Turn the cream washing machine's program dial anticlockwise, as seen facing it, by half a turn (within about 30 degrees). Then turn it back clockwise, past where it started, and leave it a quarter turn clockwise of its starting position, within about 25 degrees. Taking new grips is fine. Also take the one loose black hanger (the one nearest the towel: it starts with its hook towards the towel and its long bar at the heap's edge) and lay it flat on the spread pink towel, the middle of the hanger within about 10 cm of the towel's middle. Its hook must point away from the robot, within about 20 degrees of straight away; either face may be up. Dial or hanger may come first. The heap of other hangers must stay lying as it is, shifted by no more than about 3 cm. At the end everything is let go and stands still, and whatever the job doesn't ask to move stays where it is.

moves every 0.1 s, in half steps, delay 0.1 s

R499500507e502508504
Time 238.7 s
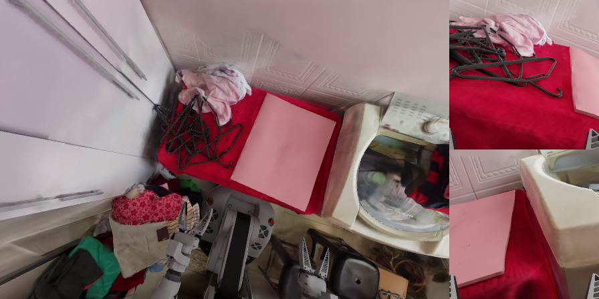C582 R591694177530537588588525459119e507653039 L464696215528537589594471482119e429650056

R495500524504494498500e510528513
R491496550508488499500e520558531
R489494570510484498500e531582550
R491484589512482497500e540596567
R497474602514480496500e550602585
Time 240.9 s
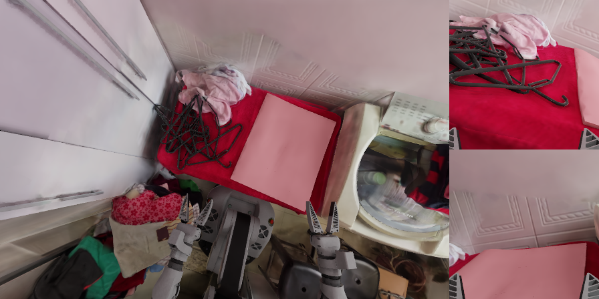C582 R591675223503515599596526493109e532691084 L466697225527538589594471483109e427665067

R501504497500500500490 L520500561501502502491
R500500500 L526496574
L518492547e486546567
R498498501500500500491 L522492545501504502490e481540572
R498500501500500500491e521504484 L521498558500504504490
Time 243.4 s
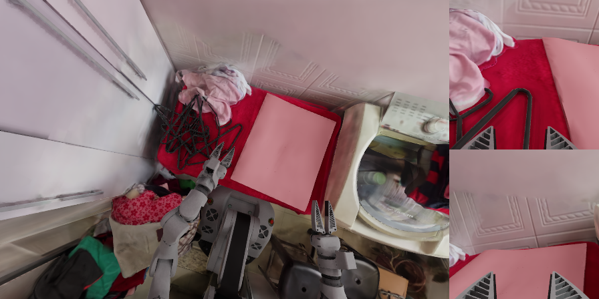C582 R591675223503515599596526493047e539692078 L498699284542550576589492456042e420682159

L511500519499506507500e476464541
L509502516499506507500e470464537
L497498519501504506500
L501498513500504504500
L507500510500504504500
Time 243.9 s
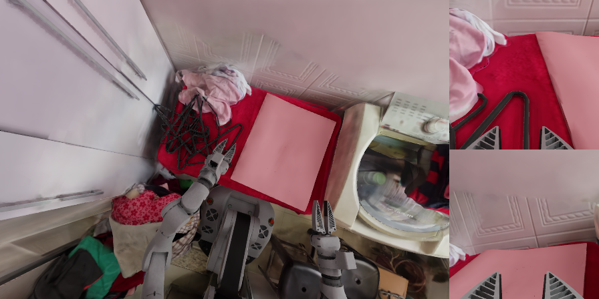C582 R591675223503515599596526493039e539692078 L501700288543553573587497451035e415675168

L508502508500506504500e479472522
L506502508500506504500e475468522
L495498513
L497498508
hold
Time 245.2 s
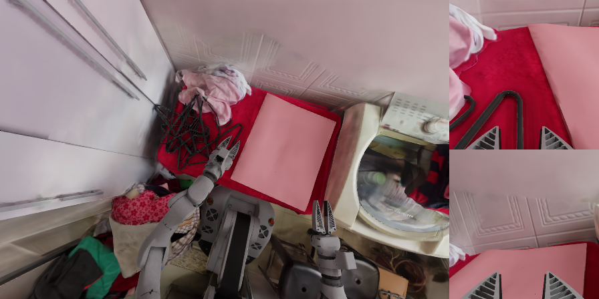C582 R591675223503515599596526493039e539692078 L506706292544555571585499447035e414670173

L506516515e495484513
L496510517
L500510511
L501506508
L501506506500500500494
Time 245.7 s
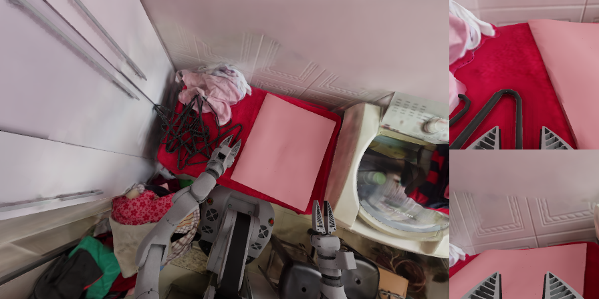C582 R591675223503515599596526493039e539692078 L508710295544555571585499448035e414668176

L503506507500500500494
L501506508
L503510507
L500500500
L500500500
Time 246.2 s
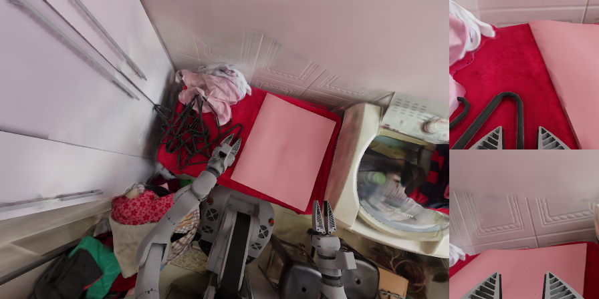C582 R591675223503515599596526493039e539692078 L508710296544554571585499448029e414667176

hold
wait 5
L500502500
L501504502
L501504502500500500470
L500504500500500500470
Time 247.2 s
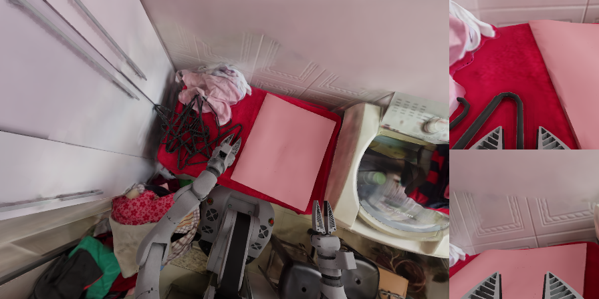C582 R591675223503515599596526493039e539692078 L509710296544555571585499448019e415667177

L498500501502500499491
L500500500502500499494
L500500500500500500494
L500498500500500500494
hold
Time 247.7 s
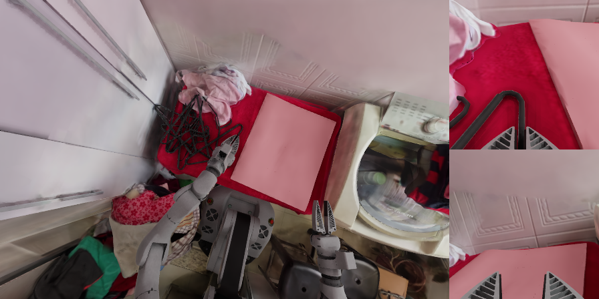C582 R591675223503515599596526493039e539692078 L508711296544554571585499448006e415668177

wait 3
L500478500
L500456500
L513422505495496489494
L523402507491490480494
L521436504496494486494
L519478498e505496507
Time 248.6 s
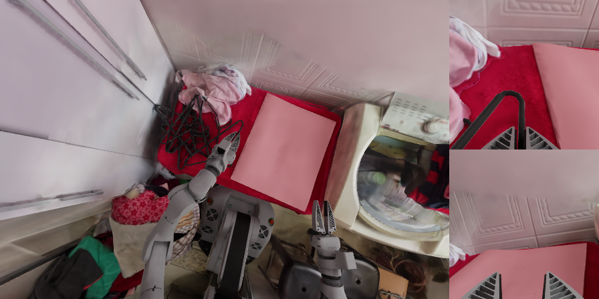C582 R591675223503515599596526493039e539692078 L510695297545553571587490452006e419668179

L506498499
L497496503
hold
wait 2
L520462506494494487494
L541426513490486476494
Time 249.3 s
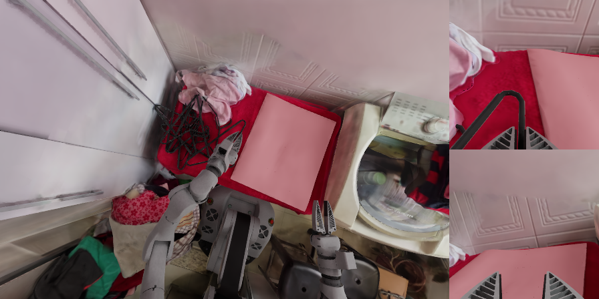C582 R591675223503515599596526493039e539692078 L511694297546553571587489453006e421667180

L565416513488486473494
L579422511487488471494e574490533
L586428512486488469494e566482532
L577430521487484471494
L586436517487486471494
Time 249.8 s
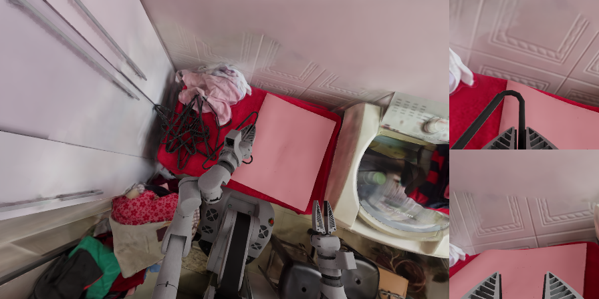C582 R591675223503515599596526493039e539692078 L526676301548550572587463468006e439667186

L593440514489486470494
L585450509491488474494
L577460506490488478494
L563470505492490482494
L566472502491492480494
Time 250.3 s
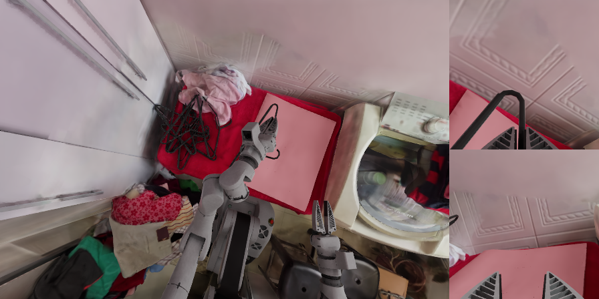C582 R591675223503515599596526493039e539692078 L546664305550546573579442483006e457664189

L567474503491490480494
L562476501492490482494e554486494
L565478498492490482494e553486492
L571478497490490478494
L564480496492492482494
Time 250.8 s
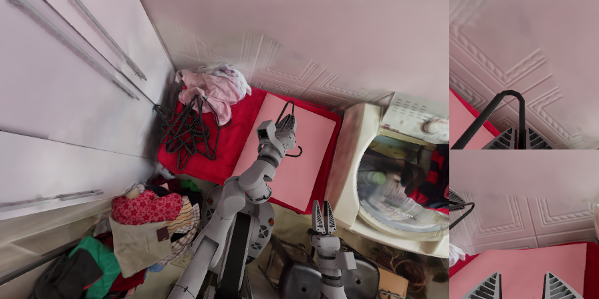C582 R591675223503515599596526493039e539692078 L562658305551543575569428495006e469661187

L563482494492490482494
L570482491490488478494
L563486490492492482494e521480504
L562488486492492482494e516478506
L552492495489486481494
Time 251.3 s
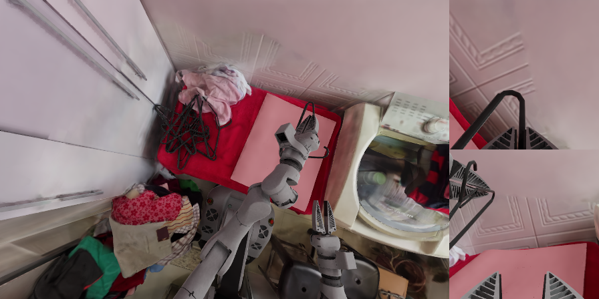C582 R591675223503515599596526493039e539692078 L579654303552540576555417506006e479657186

L552492488492490482494
L555490480493490484494
L555496480492490482494e523478499
L554494479493492484494e517476504
L516500497496492491494
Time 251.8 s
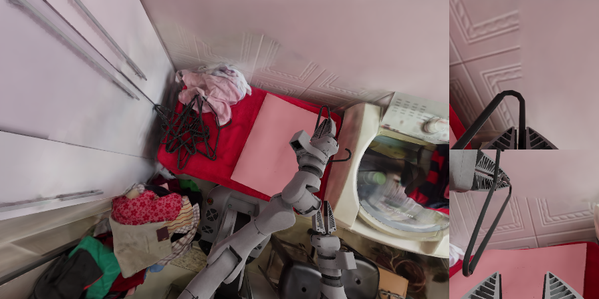C582 R591675223503515599596526493039e539692078 L593652299551537578540410517006e486652184

L518498492496494491494
L525500487496496491494e506488504
L524500485497496493494
L511500495498494495494
L516498491498496495494
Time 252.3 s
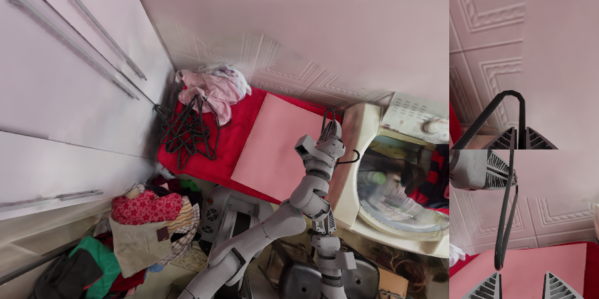C582 R591675223503515599596526493039e539692078 L598652297550537579532408523006e488649184

L514498492498498495494e497486512
L511498495e493486514
L496500506499496498494
L504498500498496496494
L510500493
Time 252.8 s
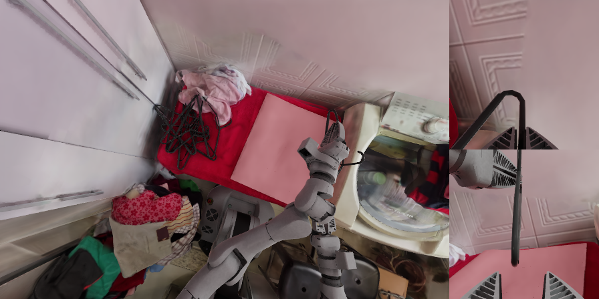C582 R591675223503515599596526493039e539692078 L601652296549536579528407525006e488647186

L508498494500500496494e491486515
L504498498e488488516
L483496516
L495496504
L499496503
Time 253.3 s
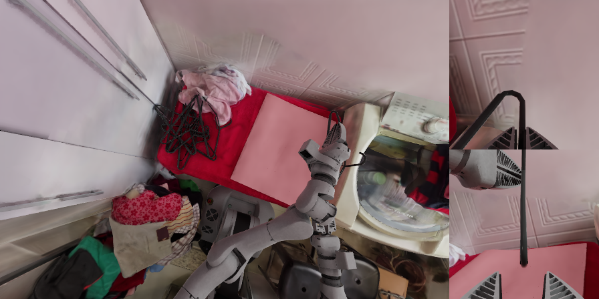C582 R591675223503515599596526493039e539692078 L602652295550536579526407525006e488645187

L500498500
L500498500
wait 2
R501502522502502499500
R500504546503502497500
R503494562
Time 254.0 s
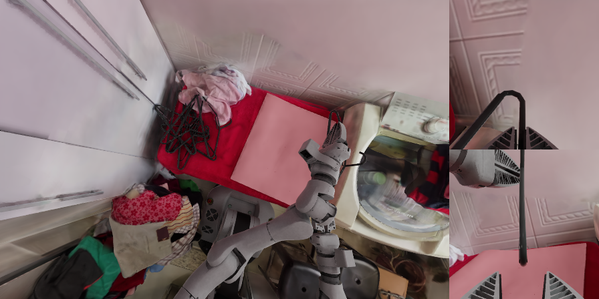C582 R591676225504515599596525492039e539692080 L602652295550535579526407525006e488645187

R508486568
R507484560
R505486552
R505488546
R504490540
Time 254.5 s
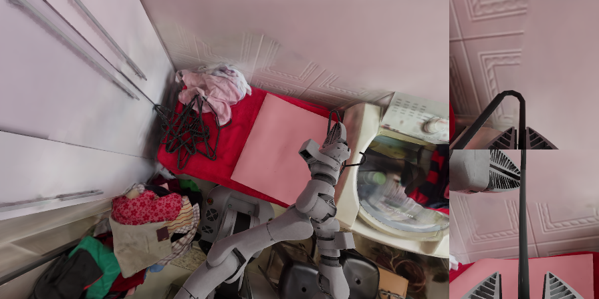C582 R592674240504514599597525492039e543693092 L602652295550535579526407525006e488645187

R504492533
R503494527
R501496517
R500496515500500500493
R500498515500500500493
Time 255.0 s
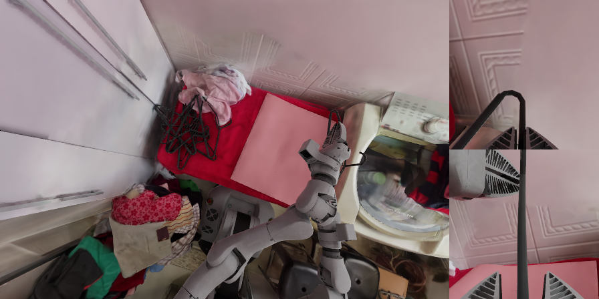C582 R593673246504514599597525492037e546693098 L602652295550535579526407525006e488645187

R501498513
R501498513
R501496513
R499496513
R500498509
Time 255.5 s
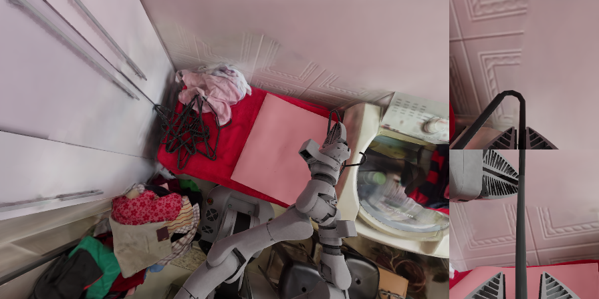C582 R594673249504513599597525492032e546693101 L602652295550535579526407525006e488645187

R500498504500500500468
R499500503500500500468
R499500503500500500489
R499500503500500500491
R498500501500500500491
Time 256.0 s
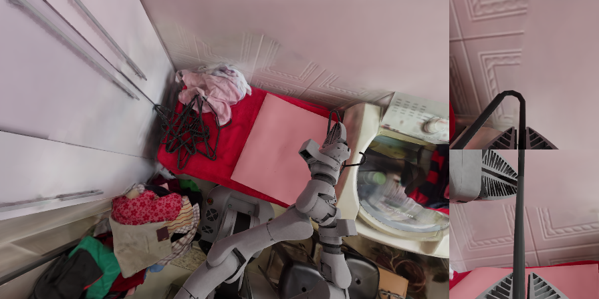C582 R594673250505513599597525492010e547693102 L602652295550535579526407525006e488645187

R498500501500500500491
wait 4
L500500500500500500528
L500500500500500500528
L500500500500500500519
hold
hold
hold
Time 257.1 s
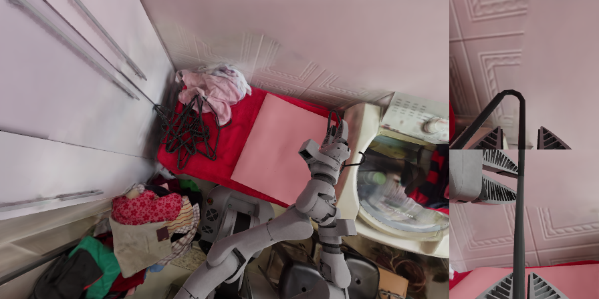C582 R594673250505513599597525492009e546693102 L602652295550535579526407525032e487646187

hold
L479492492
L458484484
R531496506501508506491 L460494489507506506500
R560492513503516512491 L476500495516512511500e442524523
R560490513505518511491 L482506499516514511500e442514527
R558488514505516511491 L472500510516512511500
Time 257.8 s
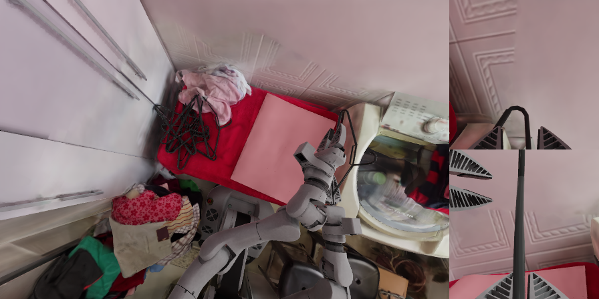C582 R603672251512513598594530484010e545692107 L596648291554531578531406516032e478652189

R569488513505514511491 L479500503516514511500
R567486514505514511491 L484502498515514509500
R566488515505514511491 L484504498516514511500
R566488517505512511491e522492534 L485504496516514511500
R564486516504512509491e528494529 L488504497516514511500
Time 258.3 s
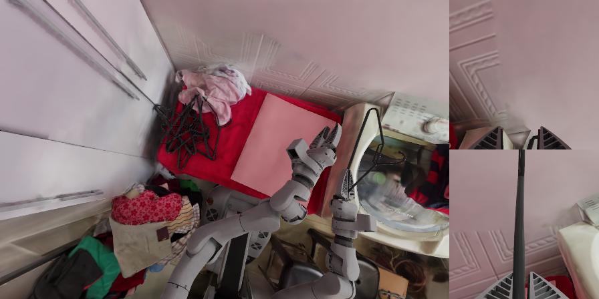C582 R619670254523511597588539474010e545690116 L593647291561526575539408499032e467655193

R569486513503512507491 L488504497516514511500
R572488514503512507491 L488504497517516510500
R568488516503512507491 L489504496515514509500
R564488518506512508491 L488506497516514511500
R569490518506514508491 L490502493516516511500
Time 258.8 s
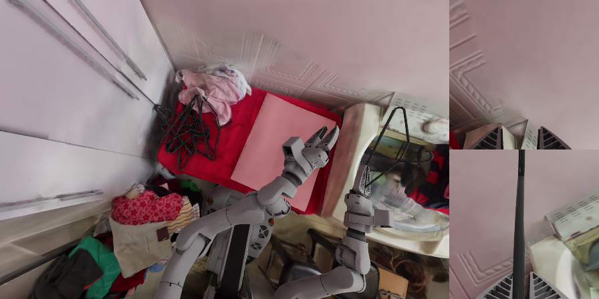C582 R636669258533512594582546466010e550687125 L591646289569520569545413480032e457655195

R566492517504512509491e526486530 L488502497516514511500
R567494519504512509491e531486530 L490500498517514510500
R575498517503514507491 L492500497517516510500
R569496518504512509491 L490500498516514511500
R567498519504512509491 L489504500516512511500
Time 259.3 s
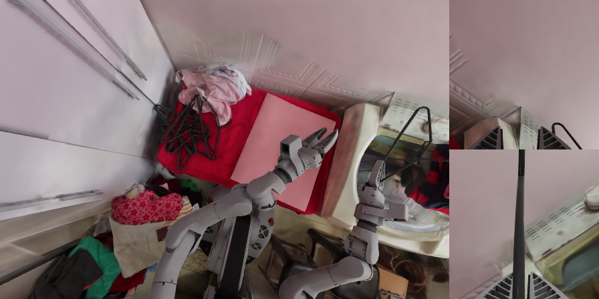C582 R654670262542512590574553458010e555682133 L590646287577516561548421461032e448652198

R568502521506514508491 L491504500516514511505
R567504519506514508491 L489504500516514511505
R566512521504514509491 L489502500517514510500
R562516523504514509491e526474530 L492504501516512511500
R555516522503514507491e526476524 L493504503513510510500
